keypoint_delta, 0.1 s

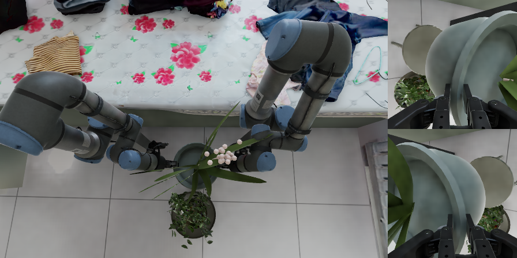R 130 1074 71, -53 85 2, 85 53 1, 20. L -89 1073 73, 53 85 0, 85 -53 -1, 20. Camera 1126, 1 97 24, 100 -1 0

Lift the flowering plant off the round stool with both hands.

R497480500516509498481488498 L503480501487507501521487500
